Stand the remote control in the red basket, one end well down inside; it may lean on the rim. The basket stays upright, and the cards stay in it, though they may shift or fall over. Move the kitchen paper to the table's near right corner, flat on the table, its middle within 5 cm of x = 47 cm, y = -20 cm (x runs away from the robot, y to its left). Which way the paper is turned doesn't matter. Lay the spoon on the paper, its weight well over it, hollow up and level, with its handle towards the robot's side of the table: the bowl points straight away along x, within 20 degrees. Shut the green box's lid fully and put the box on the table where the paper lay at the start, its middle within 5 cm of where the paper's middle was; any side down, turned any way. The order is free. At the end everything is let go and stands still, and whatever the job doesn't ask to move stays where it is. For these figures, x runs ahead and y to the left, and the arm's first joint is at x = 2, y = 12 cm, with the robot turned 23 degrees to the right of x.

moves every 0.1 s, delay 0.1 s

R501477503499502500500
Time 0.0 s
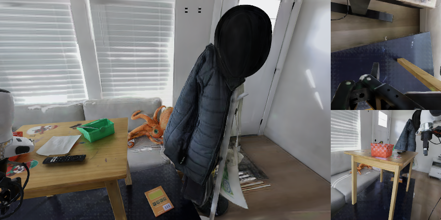C524 R374615325477595478404474488087e396513226

R502453505498505500500
R509444515495512501475
R516442523492518502475
R524459529490523503478
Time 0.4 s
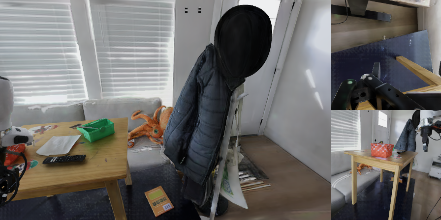C524 R374606327475594478404473493080e396513226

R526475533487525503488
R526488536485526504500
R524495538484526504500
R524496539484526504500
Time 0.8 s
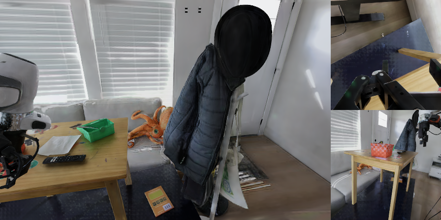C524 R382597338466591477407471522062e395510236

R524495539484526504500
R524494539485526504500
R524493539485526504500
R524493539486526504500
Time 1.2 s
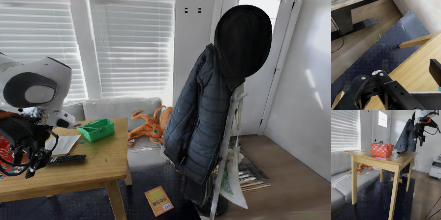C524 R389598347458588476415472545062e395508249

R525492539486526504500
R525493538486526504500
R525493538485525504500
R524493538485525504500
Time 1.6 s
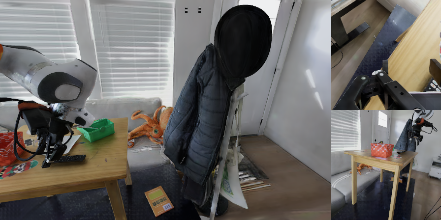C524 R397597359449583479433477571062e397509263

R524493539486525504500
R525493540486526504500
R525493539486526504500
R524494537486524504500
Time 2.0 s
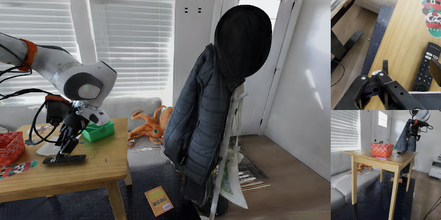C524 R404596370442580484455485588062e400511274

R521494532488521504500
R518495528489518504500
R512495519492512503500
R509495515493510503500
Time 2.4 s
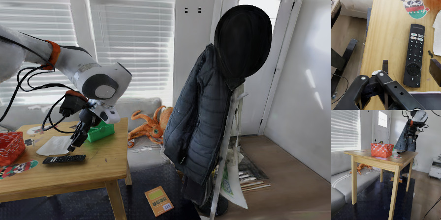C524 R410595379438577489472492596062e402513282

R507494512494509503500
R507494511494509503500
R507494510494508503500
R507495509495507503500
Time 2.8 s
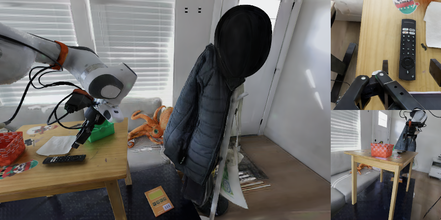C524 R412595382436577491480495598062e403515286

R506495509495507503500
R506495509495507503500
R505495507495506503500
R504496504496504503500
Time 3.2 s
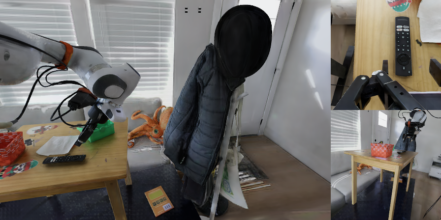C524 R413595385436576493486498599062e404516287

R502496502497503503500
R501496501498502503500
R500495500498502502500
R500495500498501502500
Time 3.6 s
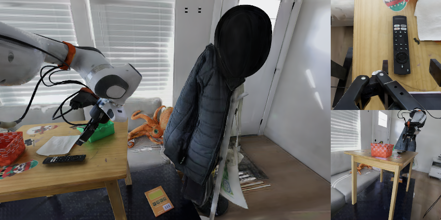C524 R414595386435576493487499599062e404516288

R501496500
R501498500
hold
hold
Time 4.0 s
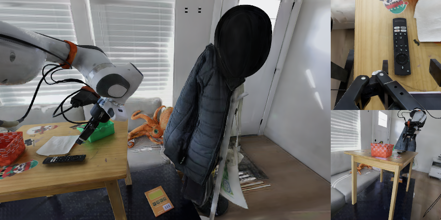C524 R414594385434575492488500599062e404516289

hold
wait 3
R492510499
R486521499
R480531499
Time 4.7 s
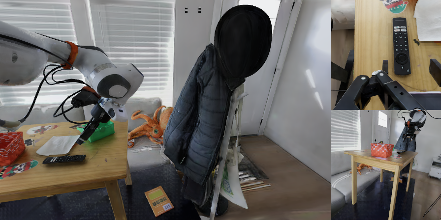C524 R414594385434574492488500599062e405517290

R477540500
R479542500
R484540499
R489534498
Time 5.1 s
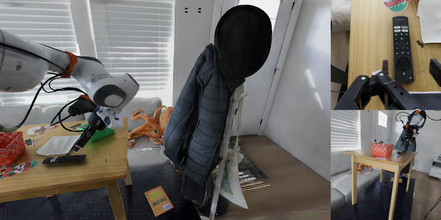C524 R408605386433574490488503599062e404517291

R492528497503500499500
R494523497503500499500
R494520498504500499500
R494518499504500499500
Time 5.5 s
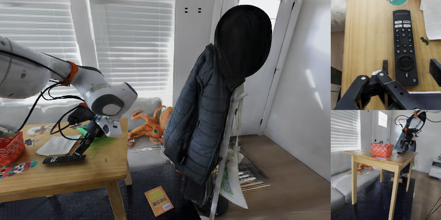C524 R407611385433573490489503599062e403518292

R494517499504500499500
R495514498503499498500
R496514498503499498500
R496514499503499498500
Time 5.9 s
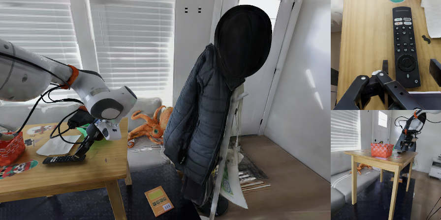C524 R406613385432573491489503599062e403518293

R496514499503499498500
R496512499503499498500
R497510499504499498500
R497508499504499499500
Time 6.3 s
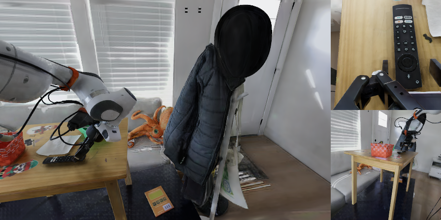C524 R405615385433573490489503599062e403518293

R498507499504499499500
R498507498503500499500
R498505498
R497502497
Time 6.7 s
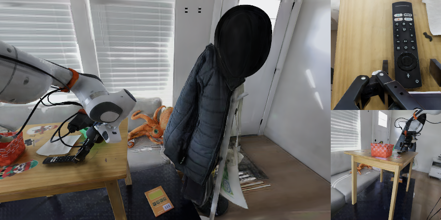C524 R405617385433574491489501599062e403518293

R498499498
R499496498
R500496498
R500497499
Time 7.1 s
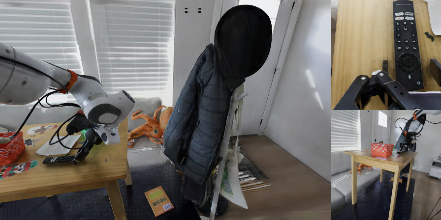C524 R405617385433574492488500599062e403518292

hold
hold
hold
hold
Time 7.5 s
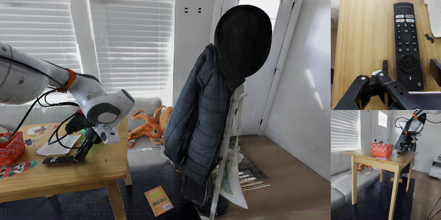C524 R405617385433574492489500599062e403517292

hold
R501501501500500499460
R501501501500500499460
R501501500500500500460
R500500500500500500460
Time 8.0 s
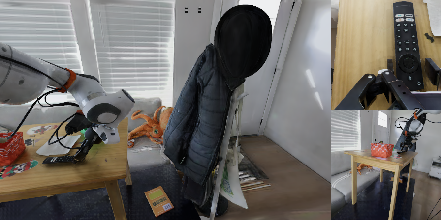C524 R405617385433574493489500599040e403517292

R500500500499500500460
R500500500499500500464
R500500500500500500465
R500500500500500500465
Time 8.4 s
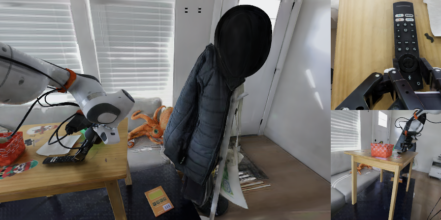C524 R405617385434574493489499599035e402517291

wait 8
R496478501501499494490
R492455501502498489490
R479438503503498482490
R468427505505498477490
R459425505506498475490
R455428504506497474490
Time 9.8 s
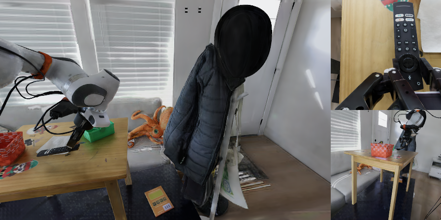C524 R398602387446584493486499599035e399513283

R455434504506498474490
R457438506506498473490
R458445509506498473490
R459449511506498472490
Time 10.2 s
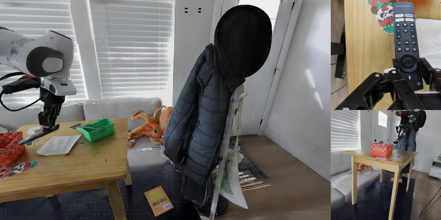C524 R381580388473596498481497598035e393509271

R459457512506498472490
R459462512505498472490
R460470510504498473490
R461476511504499473490
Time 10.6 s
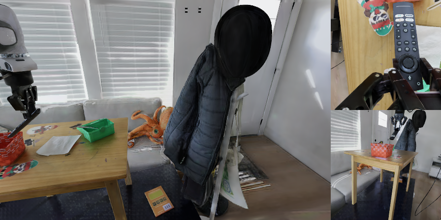C524 R366568390500600505477495597035e389509269

R475485512502500480490
R474491514502500480490
R473494515502499478490
R480495513501500482490
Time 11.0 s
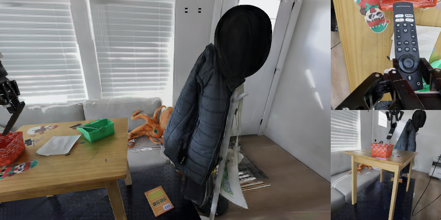C524 R357565391521597510474495597035e385510273

R475496512501500482490
R477495512501500483490
R478494512502500483490
R484495510501500488490
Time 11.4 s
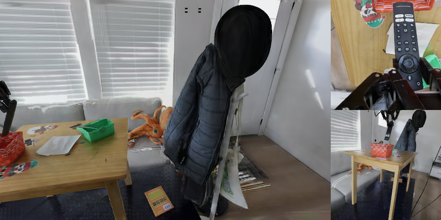C524 R348565393537592514472497596035e380512279

R486496509501501489490
R490495509501501490490
R491494508501501490490
R491495507500501491490
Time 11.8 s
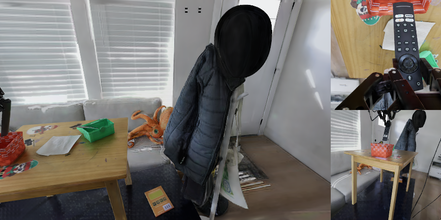C524 R343565394545588516471497596035e376514283

R491495506500501492490
R492496506500501493490
R493496506500501493490
R493496506500501493490
